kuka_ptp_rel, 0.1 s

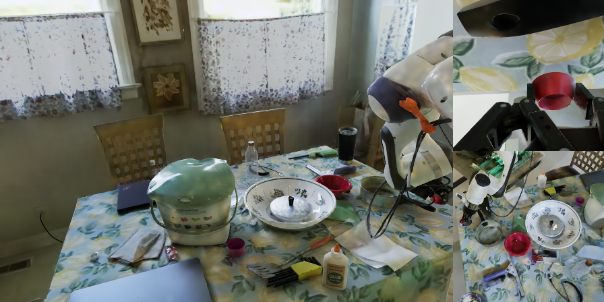R joints -15 48 -47 -123 8 171 67, 207 -595 40, -30 -46 -84, 85 -53 -1, 47. Camera 160 554 629, 64 -68 -37, -75 -66 -7

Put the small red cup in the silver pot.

PTP_REL {A1 0.82, A2 -1.08, A3 -0.89, A4 -0.45, A5 -0.28, A6 -0.76, A7 -0.23}
GRIP(6.8)
